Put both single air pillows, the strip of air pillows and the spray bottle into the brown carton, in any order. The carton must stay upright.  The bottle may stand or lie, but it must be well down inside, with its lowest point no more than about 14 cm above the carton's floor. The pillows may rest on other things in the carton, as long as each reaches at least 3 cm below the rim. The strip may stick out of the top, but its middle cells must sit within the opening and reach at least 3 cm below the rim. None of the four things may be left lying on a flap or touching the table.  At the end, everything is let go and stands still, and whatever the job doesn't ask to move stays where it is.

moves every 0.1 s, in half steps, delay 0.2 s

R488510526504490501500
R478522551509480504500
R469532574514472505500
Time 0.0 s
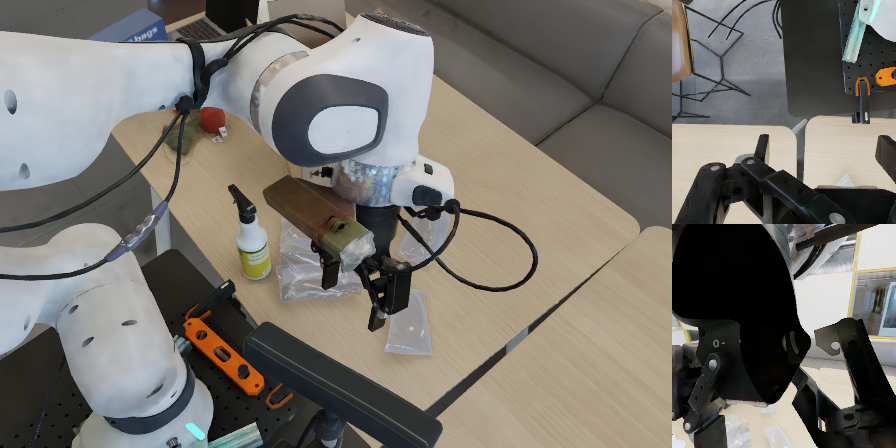C551 R505656339490593465438521576088e403574313

R463536585516466505500
R460538585518462503500
R462532577518466503500
R460532575519464505500
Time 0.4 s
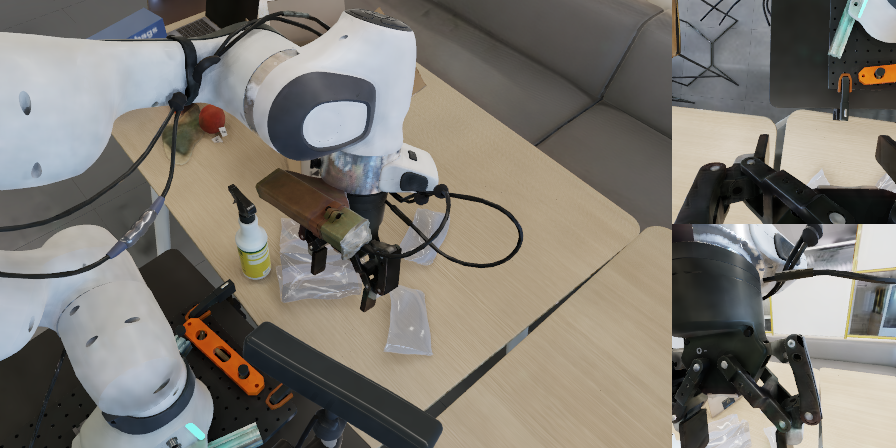C551 R501661350491595469427515567088e405574311

R461532578521460506500
R466526565518466503500
R465528569519464505500
R462528574522462504500
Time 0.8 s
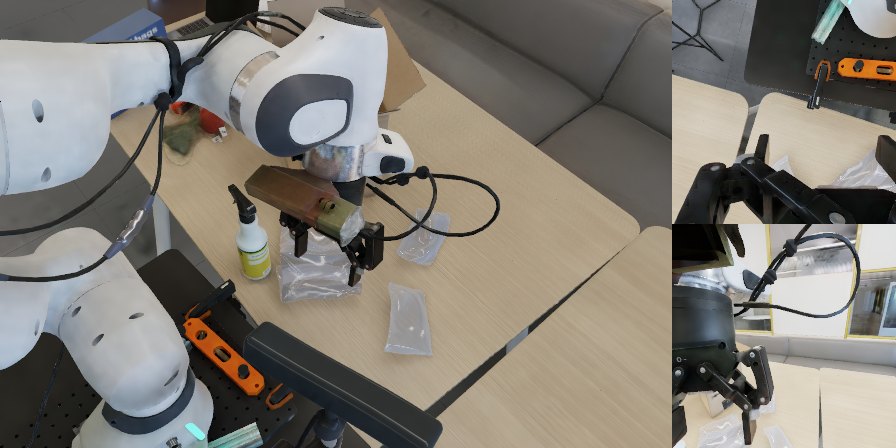C551 R496665361493597475416508554088e406574308

R467524563519466505500
R465526566519466505500
R464528571521462506500
R468524561519468505500
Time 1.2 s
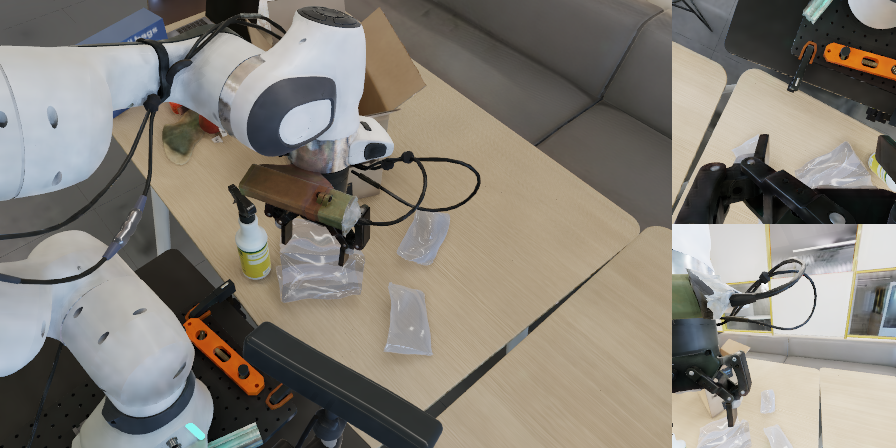C551 R492669371494598481408502540088e409574305

R467526563521464506500
R468528569521460509500
R468528569523454510500
R468528569524450511500
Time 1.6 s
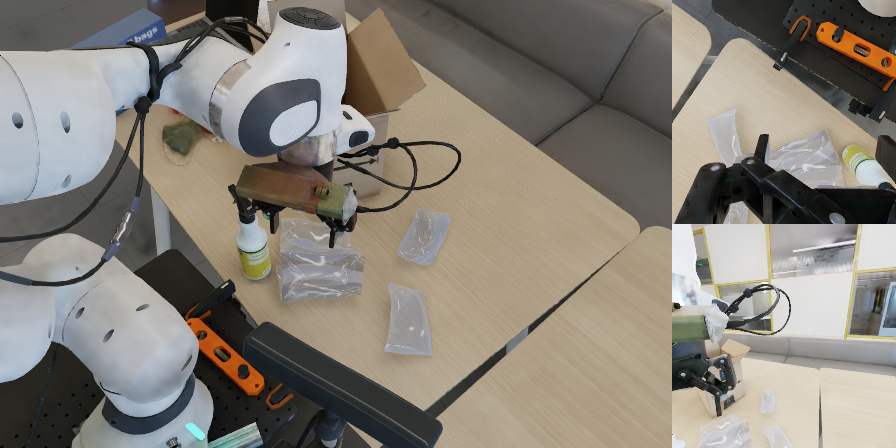C551 R487673381495599488403498523088e412574303

R470528565524450511500
R473526562524450511500
R473526562524450511500
R473526562524450511500
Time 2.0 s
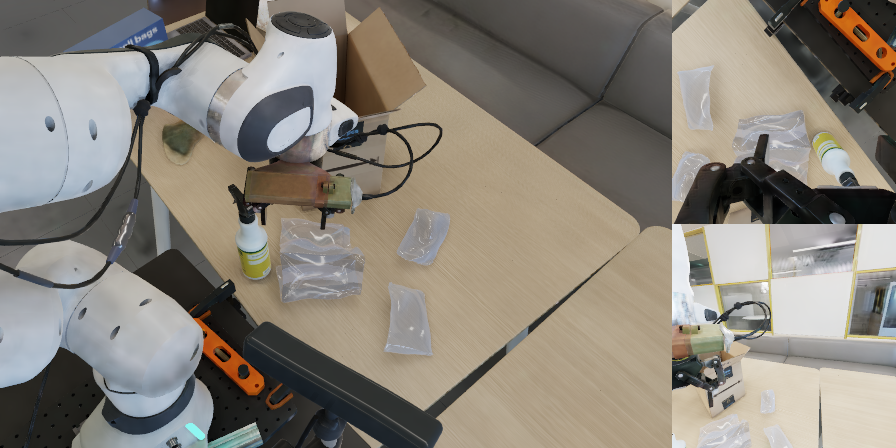C551 R483677390492600497400492497088e417573302

R472528564524450511500
R469530567524450511500
R469530567524450511500
R470530565524450511500
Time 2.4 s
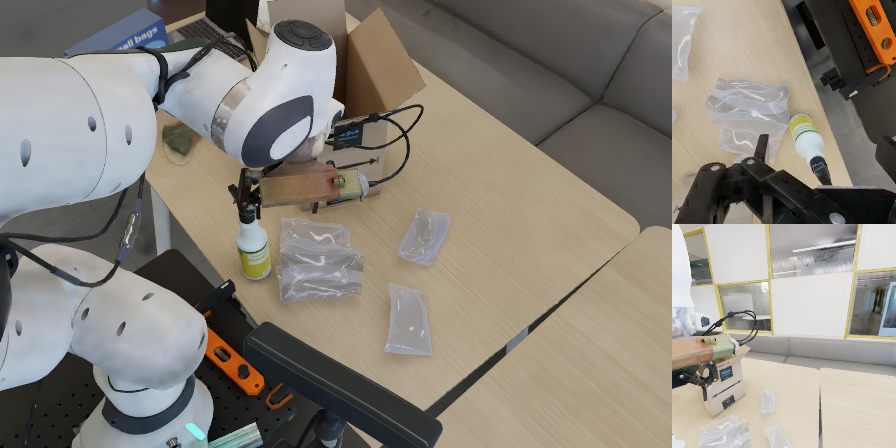C551 R479680399487599506405489471088e424572303

R472530567524450511500
R474528568524450511500
R476524567523450510500
R481522568523450510500
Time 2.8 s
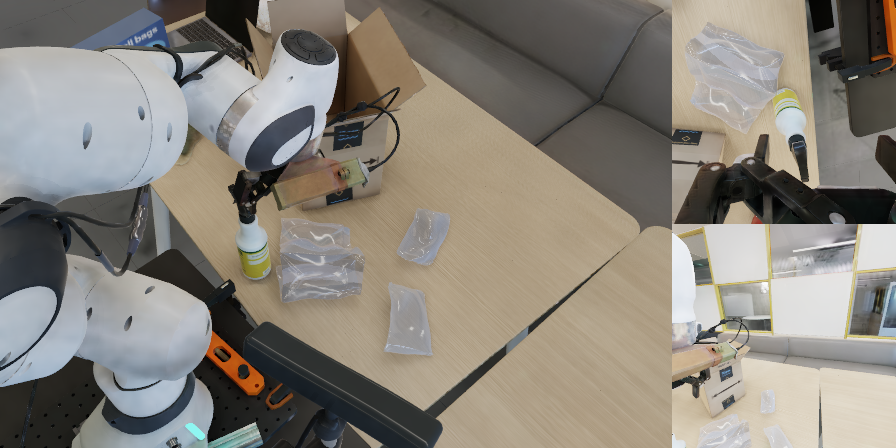C551 R474685408479597513416489447088e432570307

R484518568524450508500
R486518568524450508500
R486518568524450508500
R487520570522450507500
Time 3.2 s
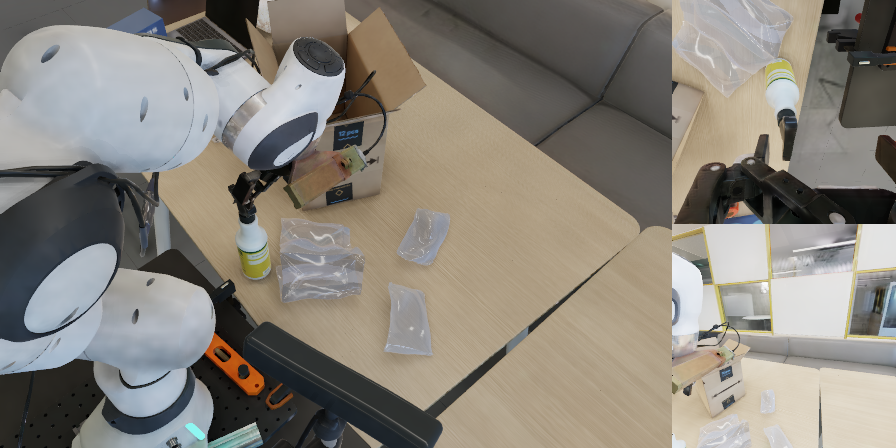C551 R469688416472594517430492429088e439568312

R488530559516464505500
R492536547510476503500
R495538534507486500500
R496534525506490499500
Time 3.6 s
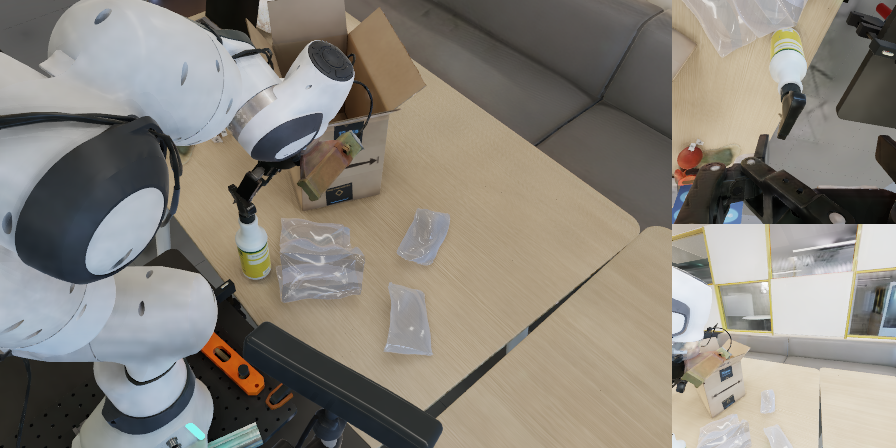C551 R466691424463591519448497415088e445567322

R499526522506494499500
R498520519506496499500
R501516518
R499514517
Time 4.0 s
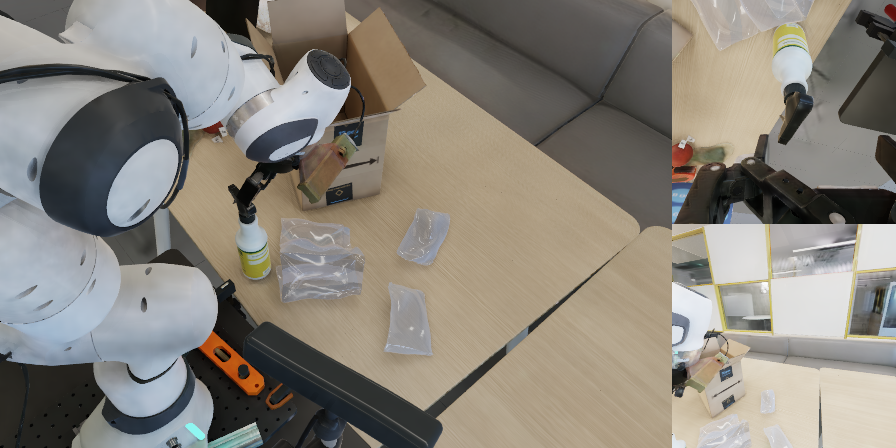C551 R463697427462591519452498412088e446566330

R499514517504496501500
R501512516
R505508514
R508504513
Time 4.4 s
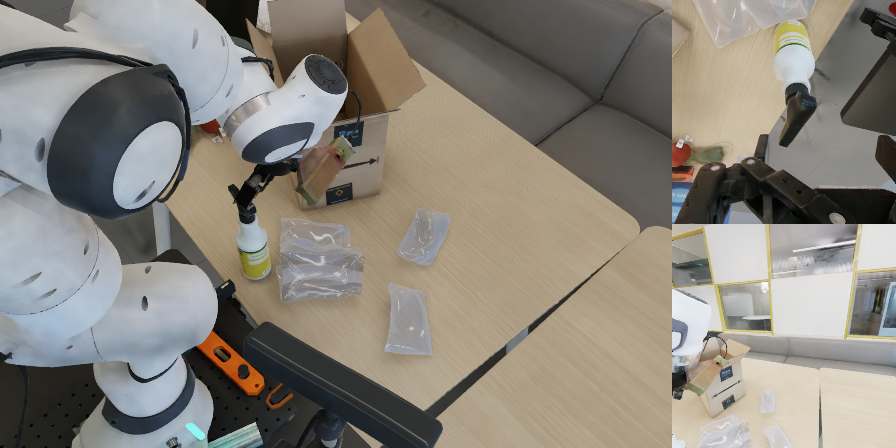C551 R462699428462590519453498412088e446566333

R506500512
R506498512
R507498510
R507498510
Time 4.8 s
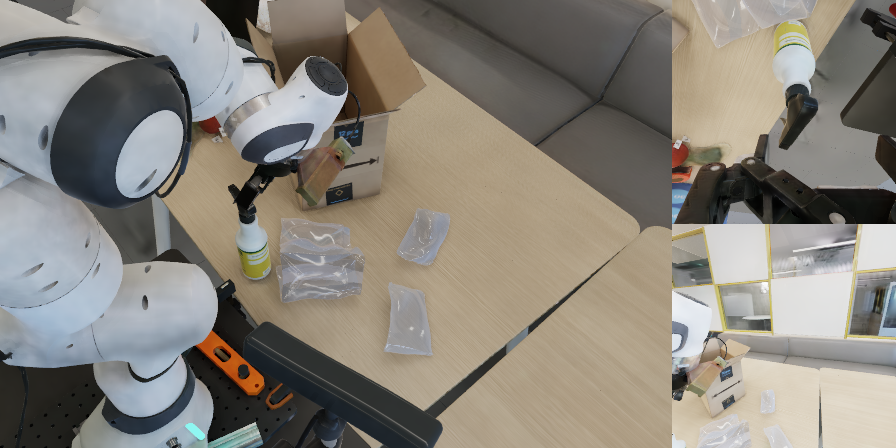C551 R462700428462591518454498411088e446566335

R506498509
R504500505
hold
hold
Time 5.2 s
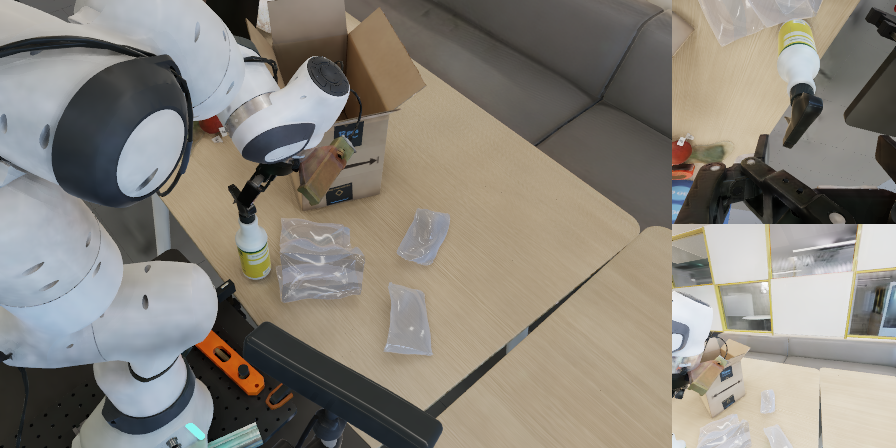C551 R463700429462590520454500411088e446566335

hold
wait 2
R490526507
R479552514
R478558513
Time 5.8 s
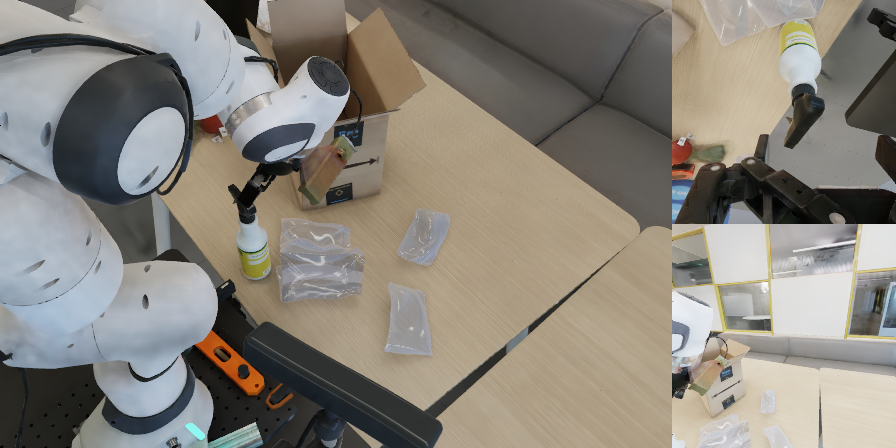C551 R463700430461590520454500411088e445566337

R476574509
R477574510
R482570511497500498500
R490550510
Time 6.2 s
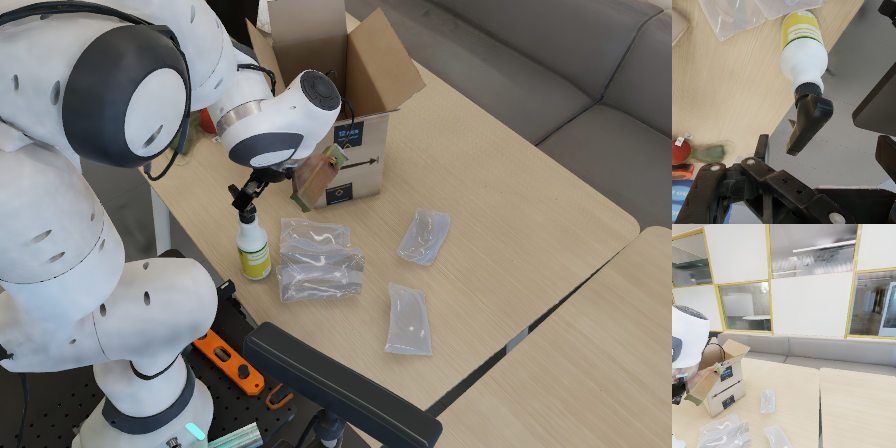C551 R458709432461589521453500412088e443567346

R493544510
R492536511
R490532510
R490528507
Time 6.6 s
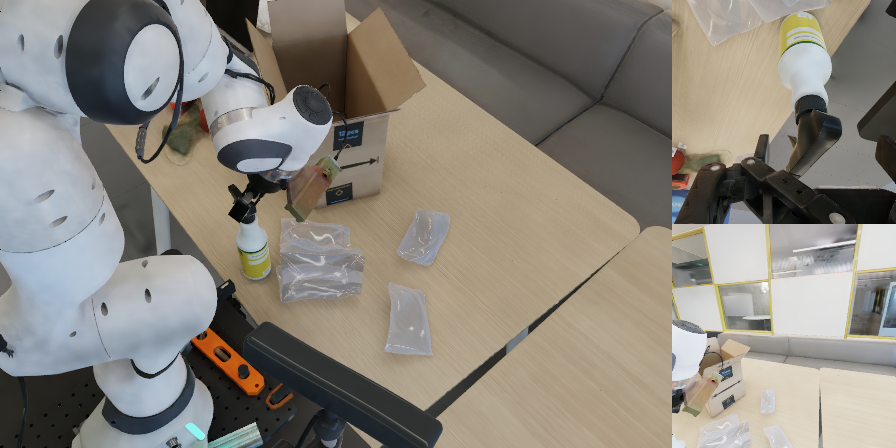C551 R456716433461590521453500412088e440569356

R488526506
R489522504
R489522504
R491520506
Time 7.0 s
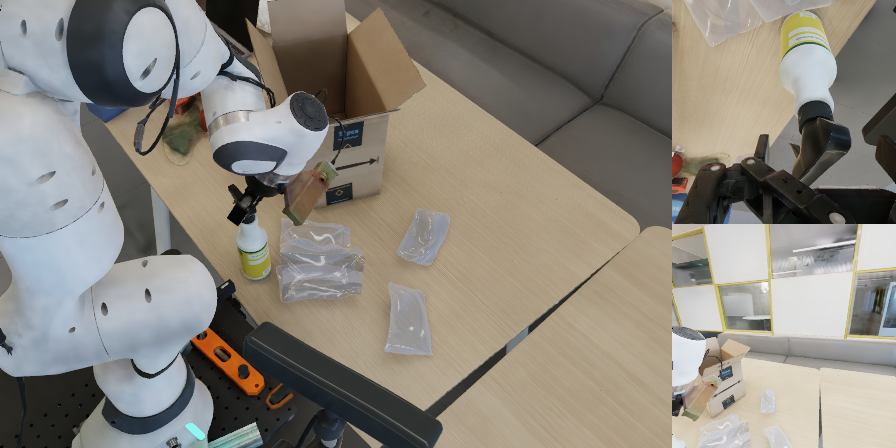C551 R455720434461590520453500412088e438570361

R492516504
R493514502
R494510501498500499460
R494506501498500499460
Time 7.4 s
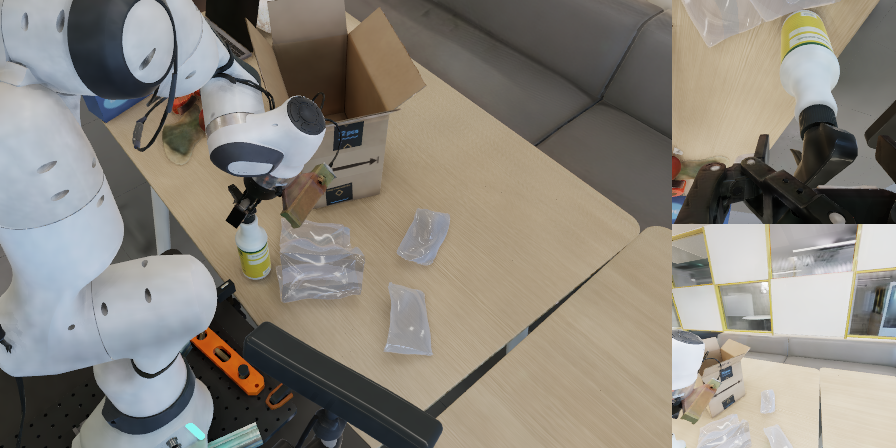C551 R454722435462590520453500412088e437571364

R494502501500500500460
R494500501500500500460
R494500501500500500460
R494500501500500500460
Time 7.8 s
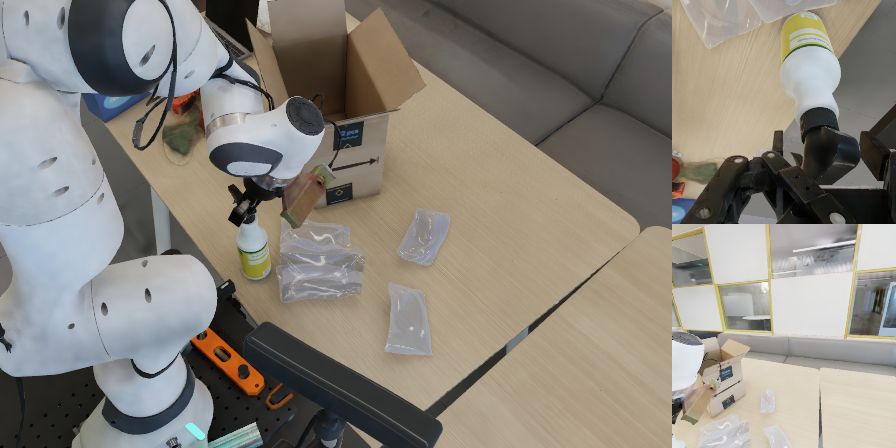C551 R454722435462590520453500412056e436572365

R496500499500500500460
R498500499500502500462
R500500497500502500469
R501500496499502502469
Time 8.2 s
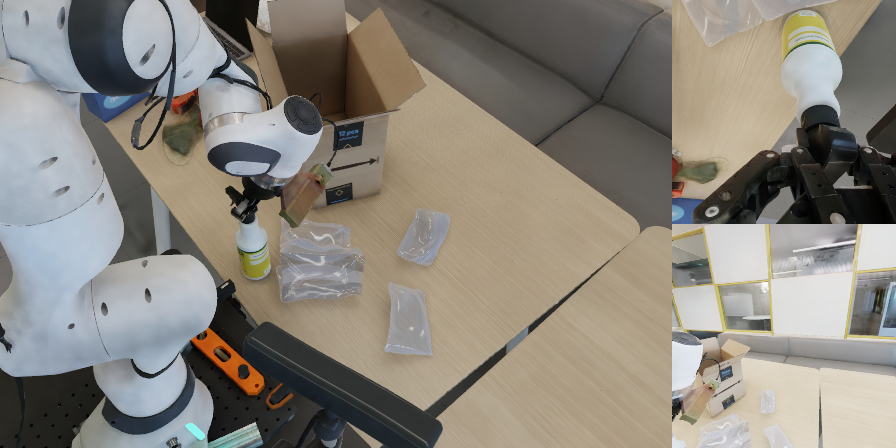C551 R454722435462590520454500411030e436572365

R501500496499502502469
R501500496
R501500496
R498500496
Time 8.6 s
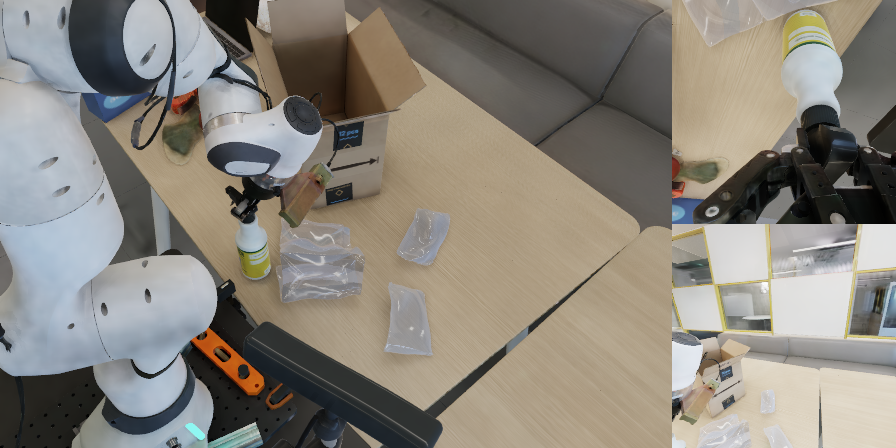C551 R454722435462590520453500412030e436572365

R498500496
R498500496
R498500496
R498500496
R498500496
R498500496
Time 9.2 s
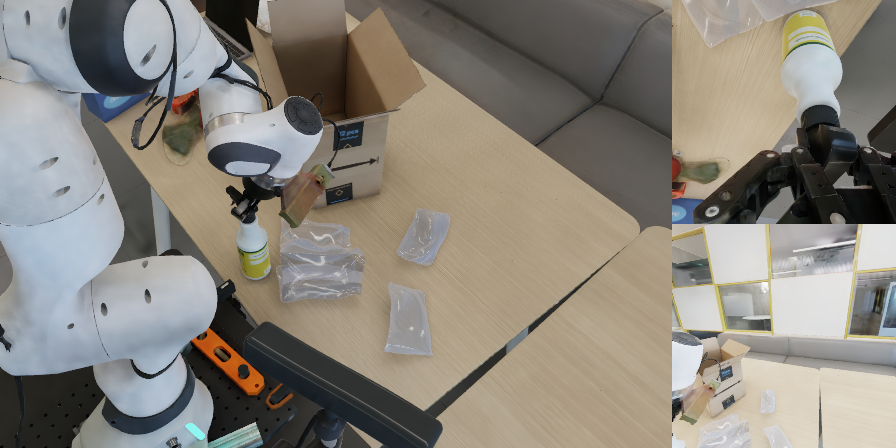C551 R454722435462590520453500412030e437571364

R498500496
R498500496
R498500496
R498500496
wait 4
R500452500
R502404501
R509358514504506501490
R511320536512514504490
R505348536515514506490
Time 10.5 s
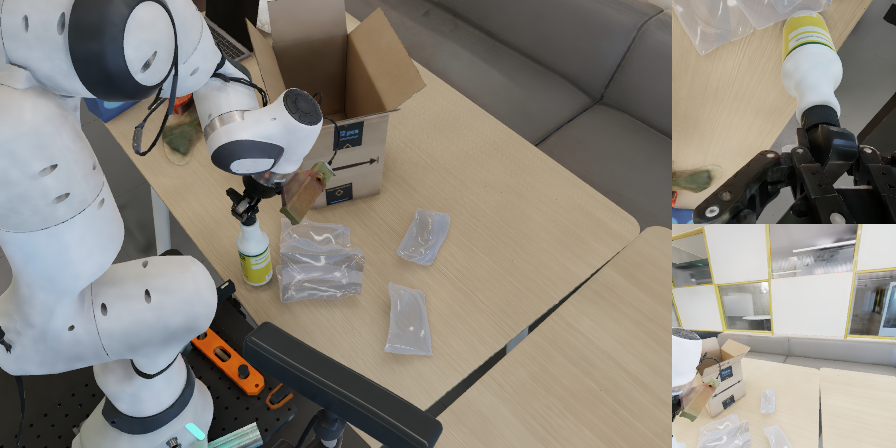C551 R455718433464592514454495411030e439570357

R508344536517516508490
R511344536512518507490
R517334541509520504490
R521320549510520503490
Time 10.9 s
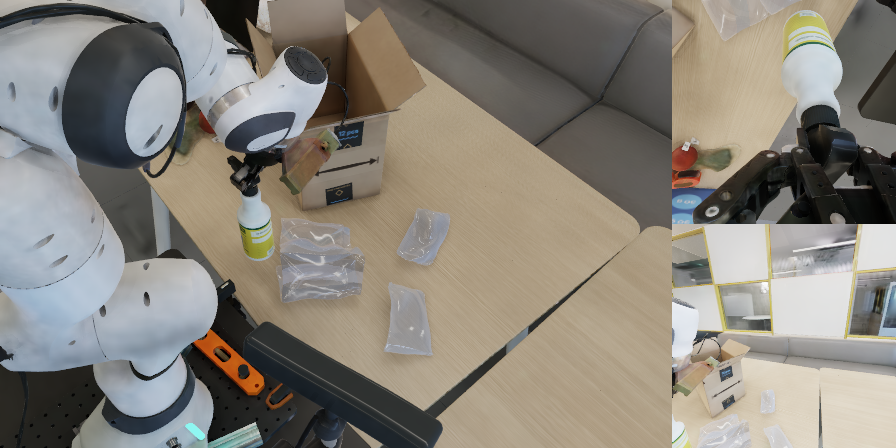C551 R458698436464591520447498415030e444566338

R517358543509516502490
R520356543509516502490
R522352544506516502490
R527336548506518502490
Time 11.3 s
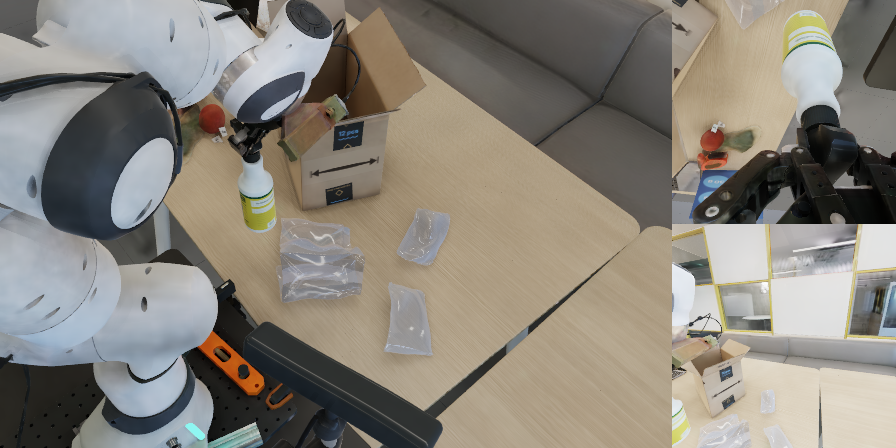C551 R461679440466591525440499420030e444567325

R520366543506512502490
R520360543506514502490
R522354544504516501490
R527336551504518501490
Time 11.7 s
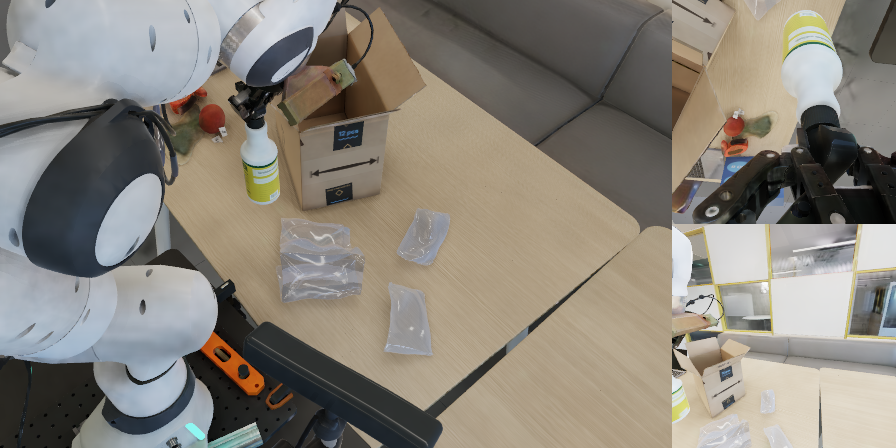C551 R464661444467590529433499425030e443567319

R519368545504512501490
R523366555504514501490
R528364566503518500490
R539364595503524500490
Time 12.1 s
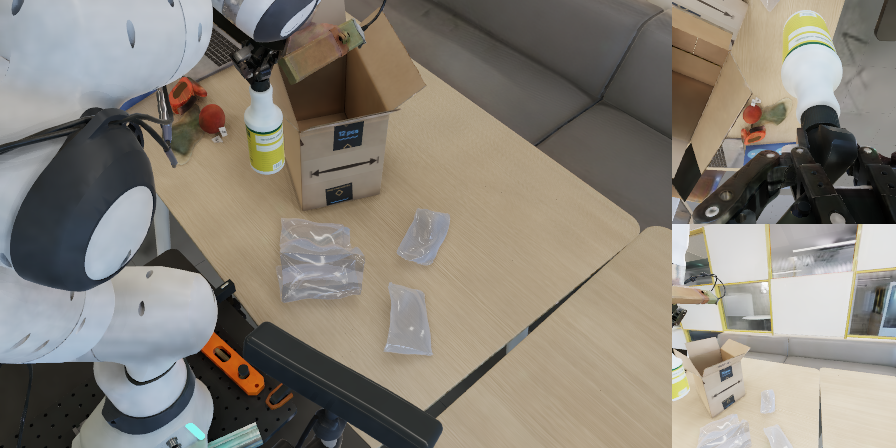C551 R468644448469589532427500431030e442567318

R548370622503528500490
R537410606501520498490
R520446583500510500490
R504472558
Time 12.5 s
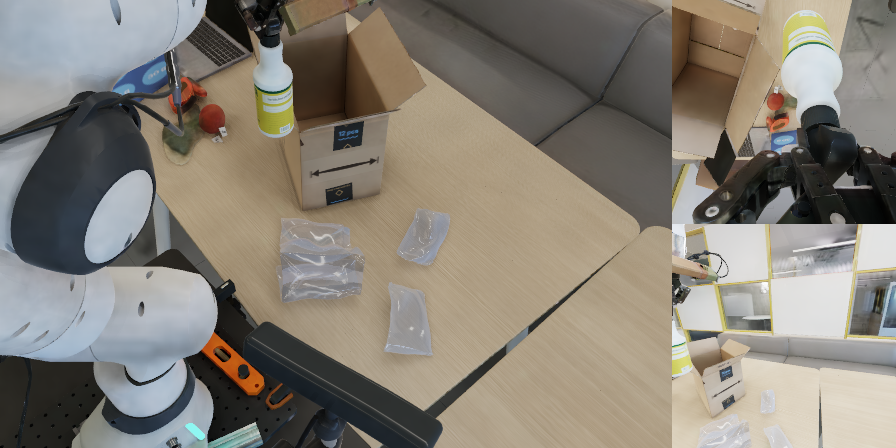C551 R475627457474589538418501442030e442567321

R495476544
R491472536
R489468532505498504490
R491470528
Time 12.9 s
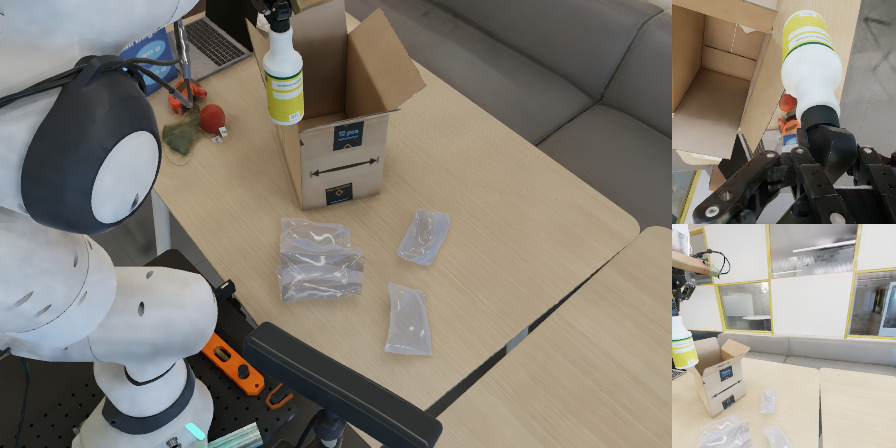C551 R476627461476590536417500444030e442566328

R494480521
R498492513
R498500506
hold
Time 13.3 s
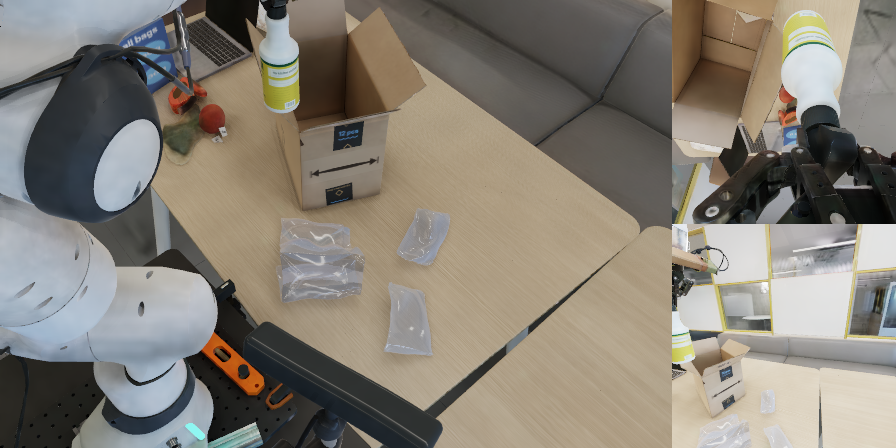C551 R475623464474589538418500443030e441566329

hold
hold
hold
hold
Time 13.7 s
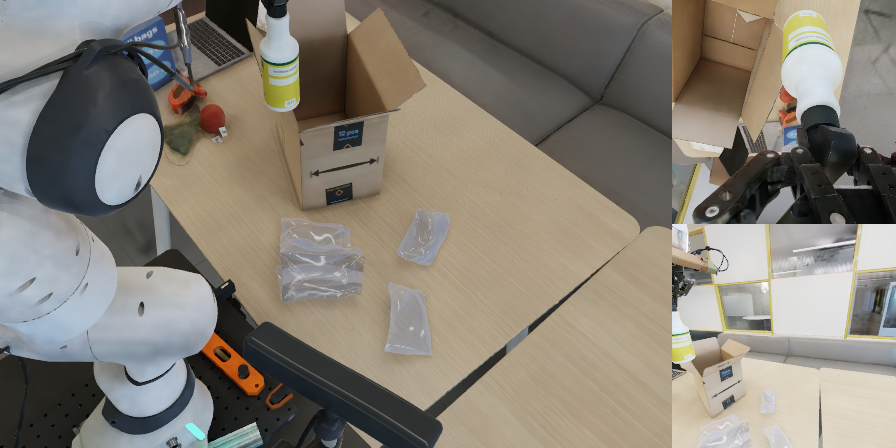C551 R475624464474589537418500443030e441566330

hold
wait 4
R515506524502508501490
R529512547502516501490
R546518572503524500490
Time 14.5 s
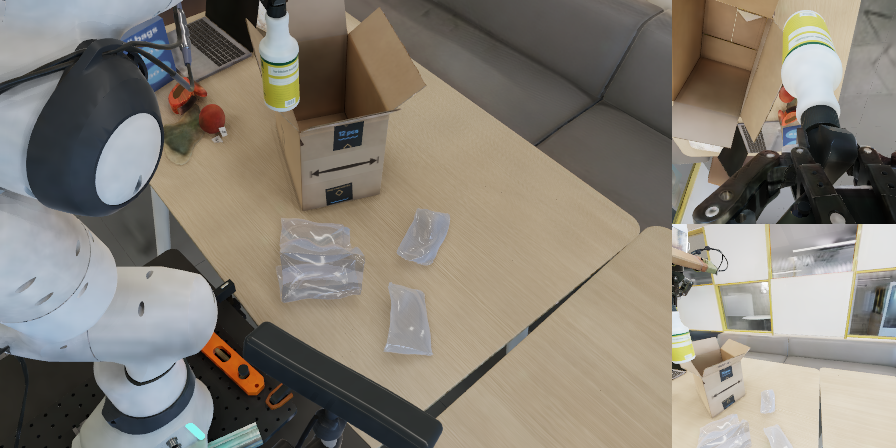C551 R475624465474589537418500443030e442566331

R546518572501522498490
R545526582498524499490
R545532589498526499490
R548536599498530499490
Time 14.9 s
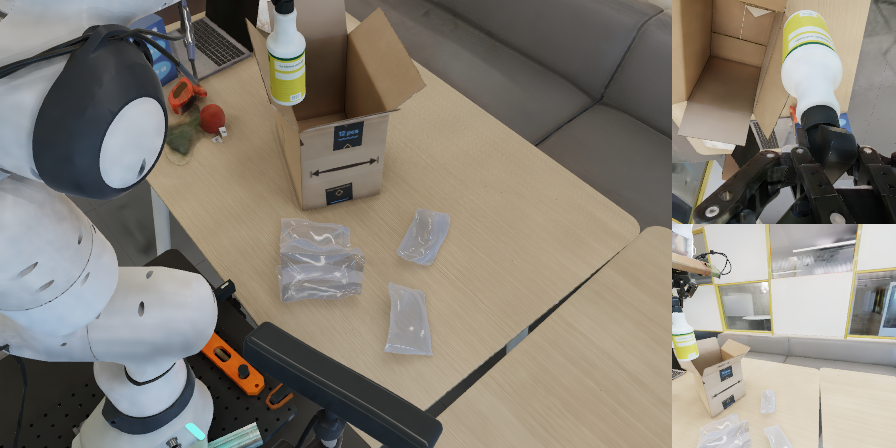C551 R479626472476588541414501449030e442566337

R543532583498526499490
R540538586498526499490
R539542587498526499490
R539546595500526500490
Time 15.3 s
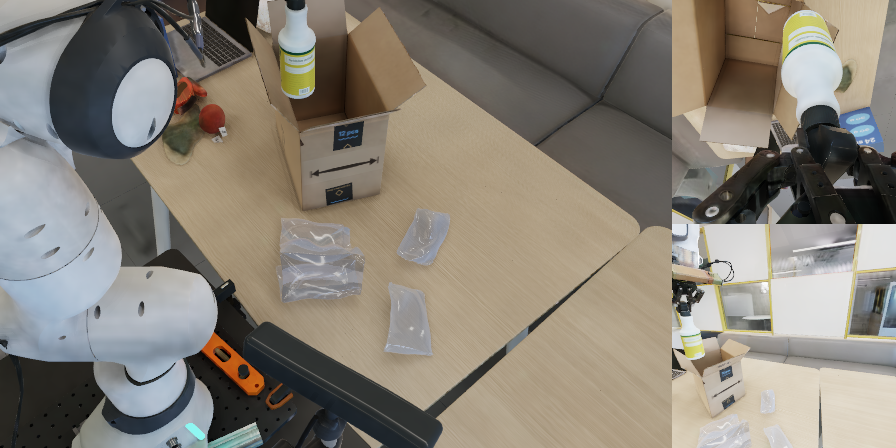C551 R483631482481588543409500458030e442567347

R532540580500522500490
R530546580498522499490
R527552583498522499490
R525558589500524500490
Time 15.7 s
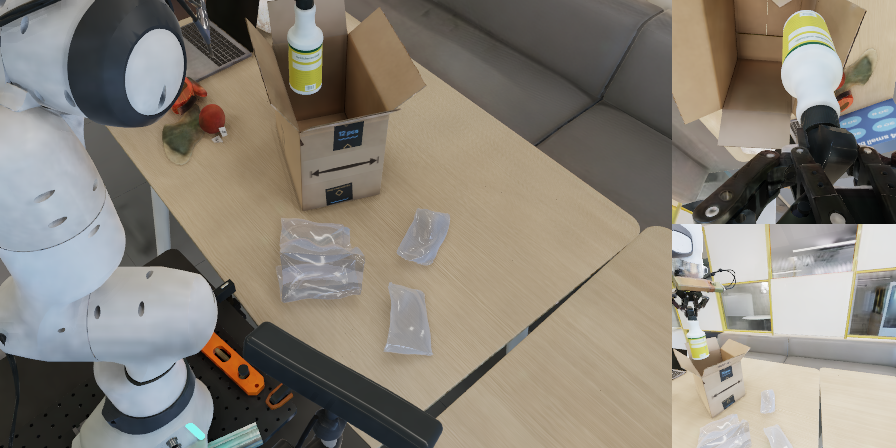C551 R487637492484588545406500467030e442569357

R523550575501520498490
R522556577501522498490
R522558580500522500490
R521564584500524500490
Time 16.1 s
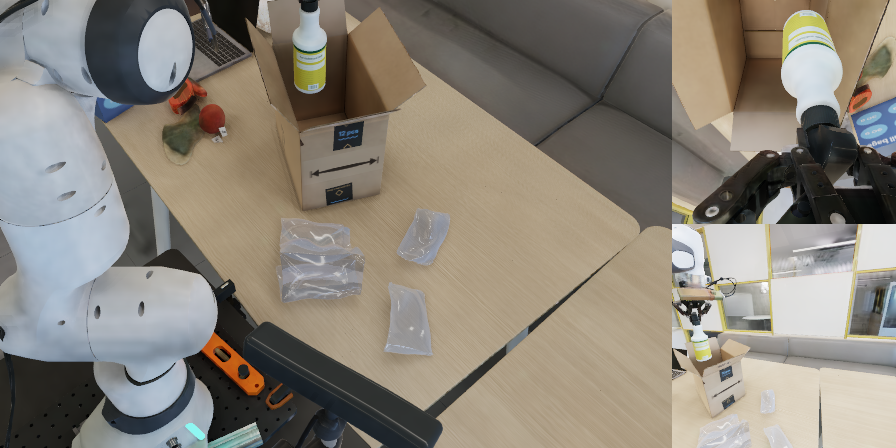C551 R488644502488588546403500474030e441573366

R520554573500520500490
R522560574501520498490
R521562579501522498490
R520568583500526500490
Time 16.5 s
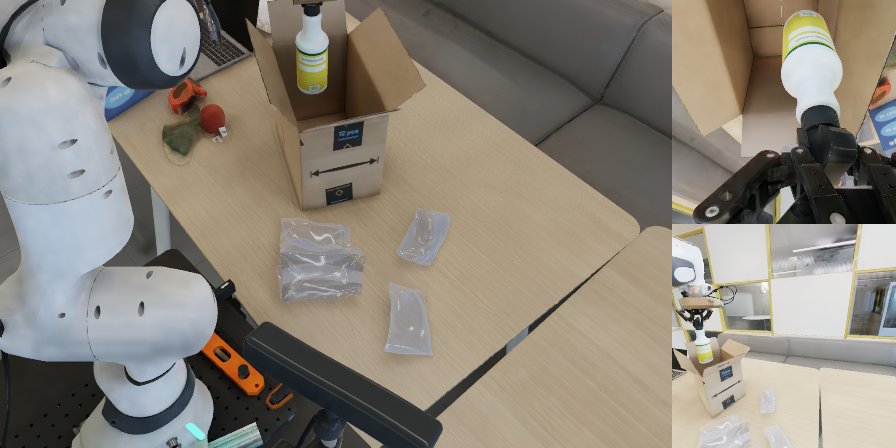C551 R489652511491588547402500482030e441577375

R520558570500522500490
R520562573500522500490
R519564577503522500490
R520570583503524500490
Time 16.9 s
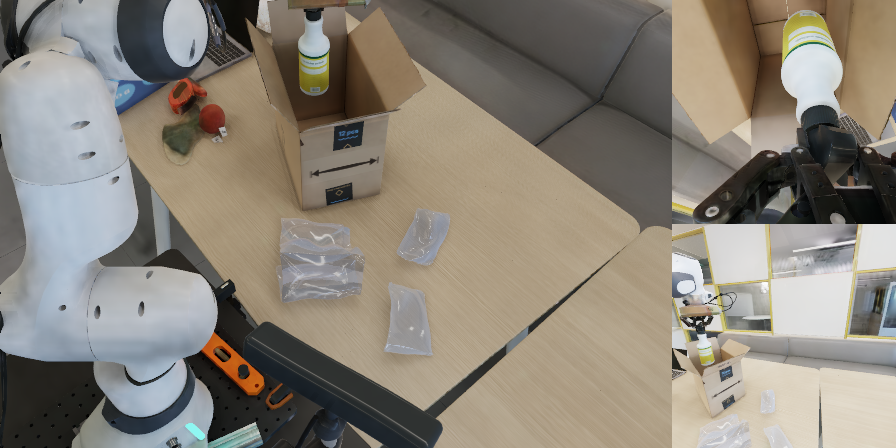C551 R489660519495588547400500490030e441583383

R518560572503520500490
R516564575502514501490
R512566580502510501490
R510570586502508501490
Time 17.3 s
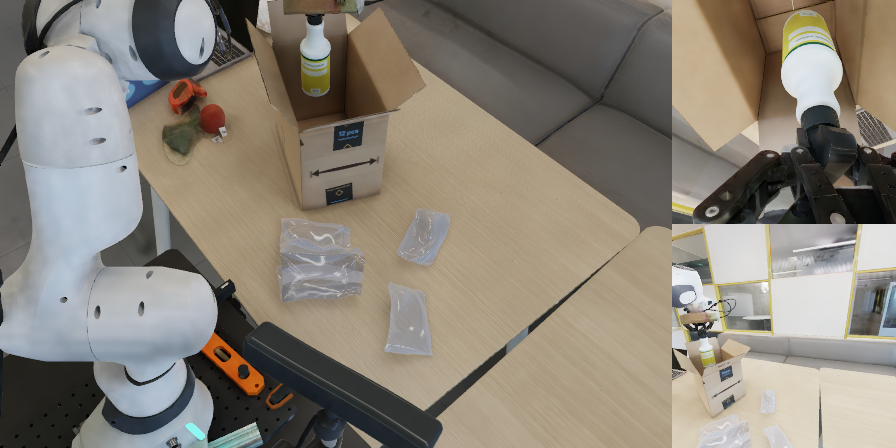C551 R490668528499588548400500498030e441590391

R513560572502508501490
R514564574502506501490
R515566579502506501490
R513572585502506501490
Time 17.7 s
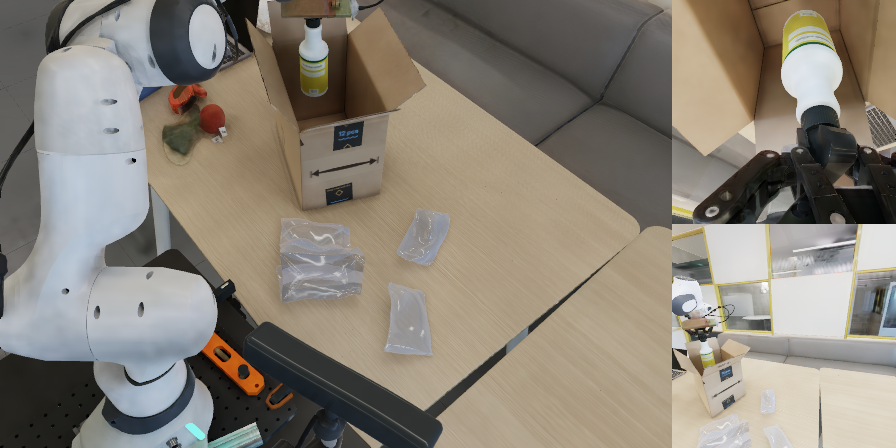C551 R488675537500588548400501499030e442599399

R514562571500506503490
R514578554
R517592538
R518604529
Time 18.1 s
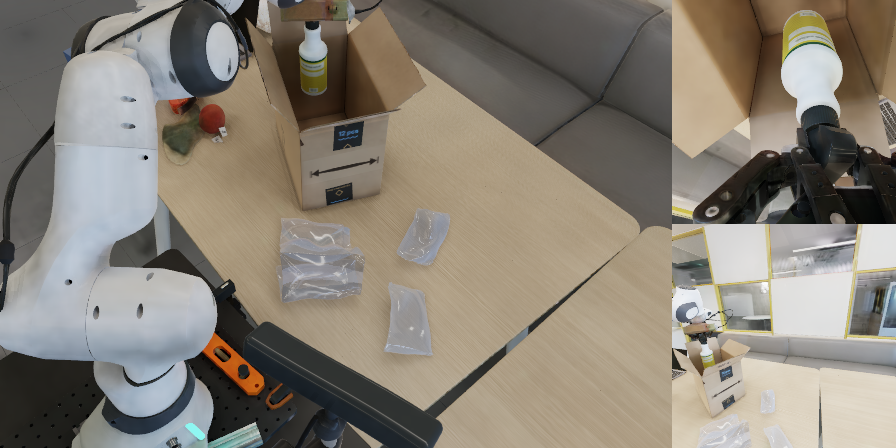C551 R487683547500587549400501499030e443610405

R519588522
R521590519502506501490
R519592515502506501490
R519598512502506501490
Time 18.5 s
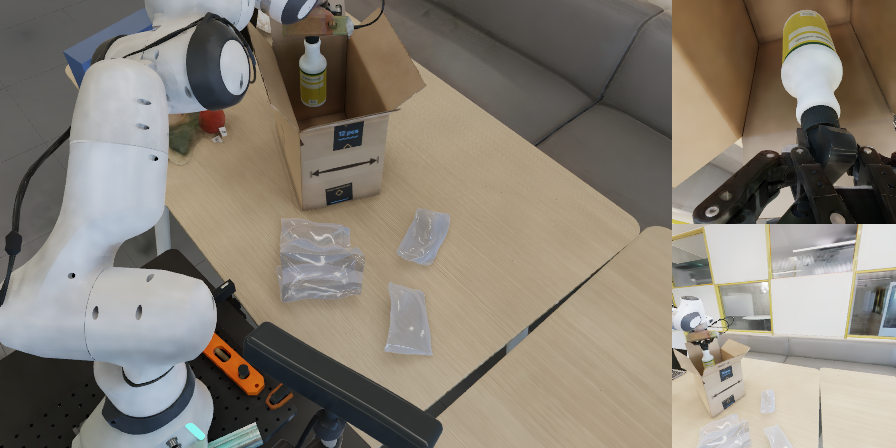C551 R487695549500588547400501499030e445618409

R518586509503506502490
R518580509504506501490
R518570509
R517562508
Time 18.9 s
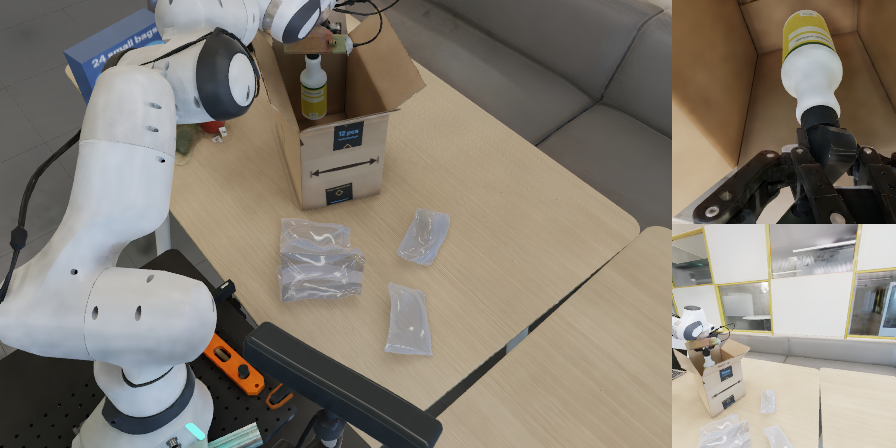C551 R488707550500588547400501500030e446624411

R517556508
R518550506
R518544506
R518540503
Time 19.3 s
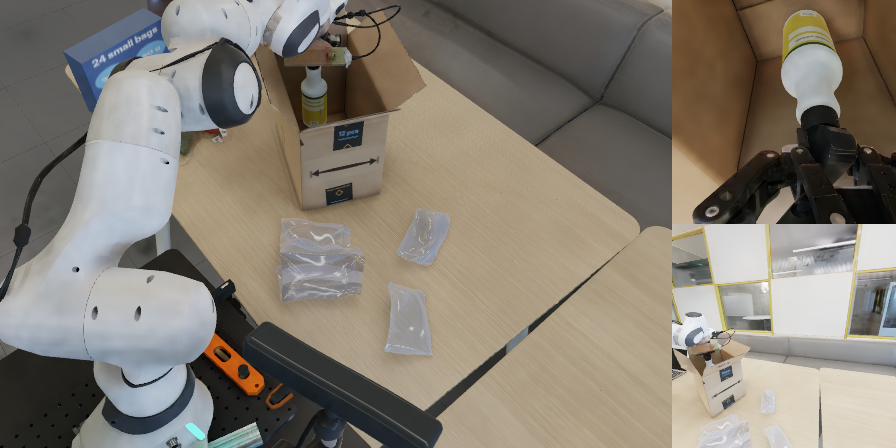C551 R487713550501588547400501500030e446628412

R518534503
R518534503
R516536502
R516532502
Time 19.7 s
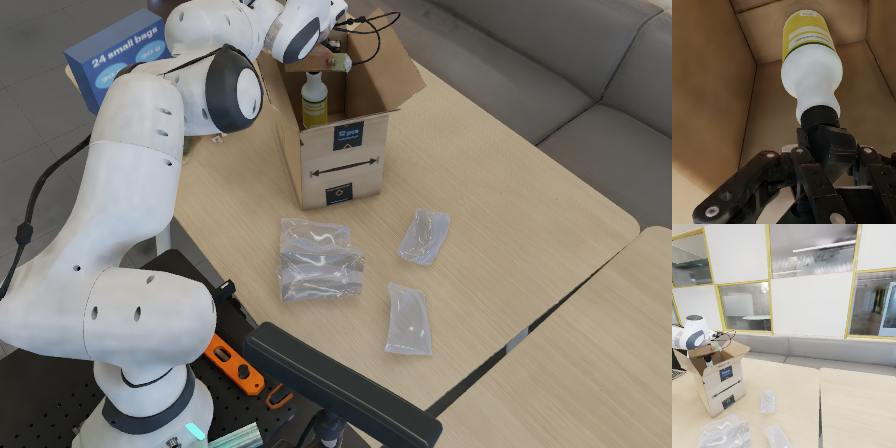C551 R488716550501588547400501500030e447631413

R516530502
R516524502
R516522502
R516520502
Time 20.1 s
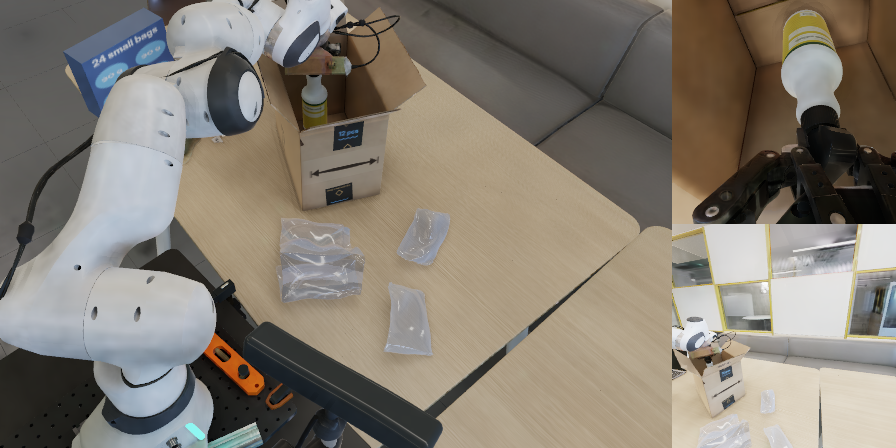C551 R488718550501588548400501500030e447632413

R516520502
R516520499502502501540
R512514501500500500540
R504508501500500500540
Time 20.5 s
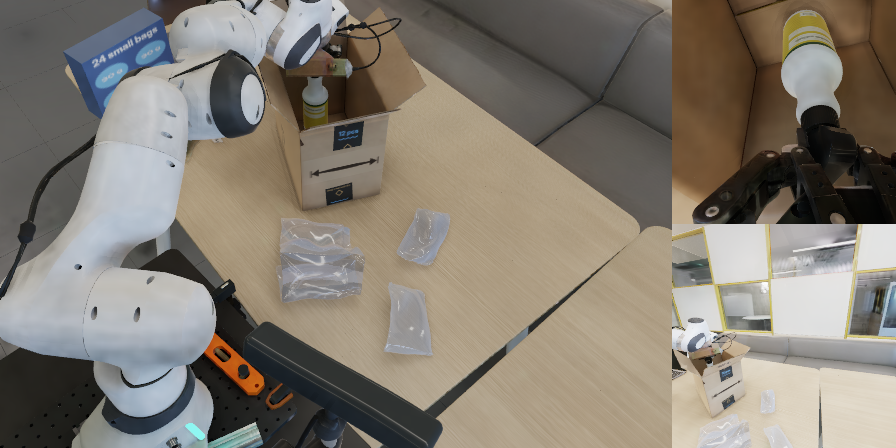C551 R489719551501588548400500501030e448633413

R498504499498498499540
R495508496497498500540
R495510494497498500532
R498510493496498499523
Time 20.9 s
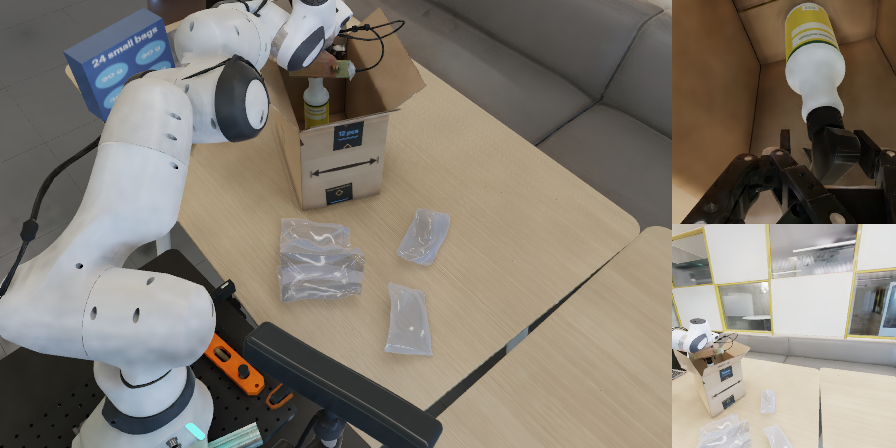C551 R490719551501587550400500502065e449634413

R499508494496500499514
R501504496497500500505
R501500496
hold
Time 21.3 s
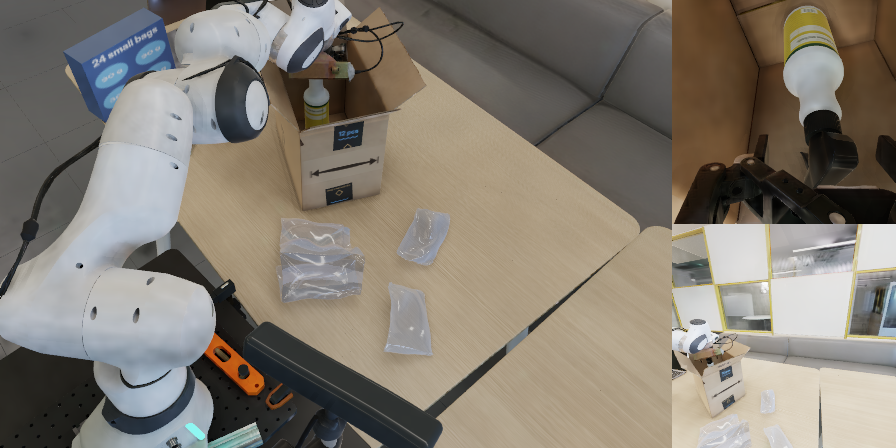C551 R490721551501587549400500501088e449635413

hold
hold
hold
hold
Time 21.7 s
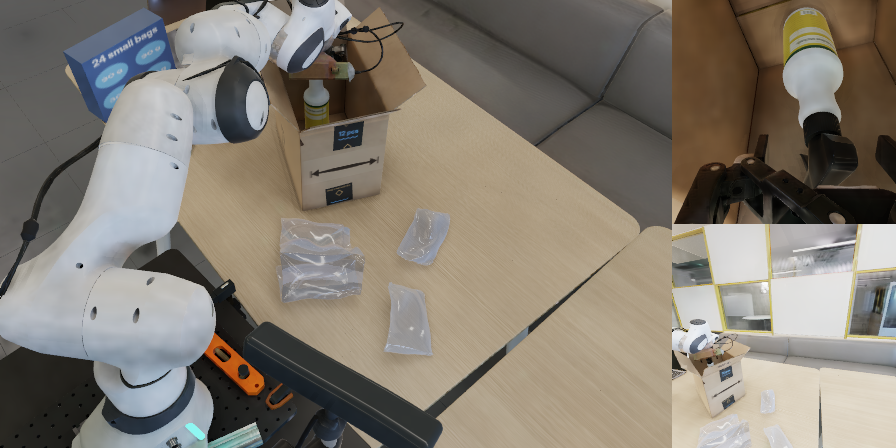C551 R490721551500587548400500501088e449635413

hold
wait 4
R498458476500500500479
R499416452500500500479
R492384421499506502481
